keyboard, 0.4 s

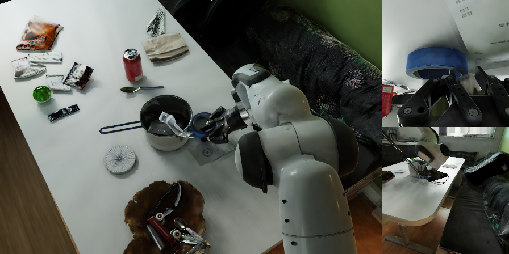R 42 1083 738, -75 67 0, -1 0 -100, 40. Camera 1106, 0 82 58, 100 0 0

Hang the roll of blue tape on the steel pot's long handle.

> w1
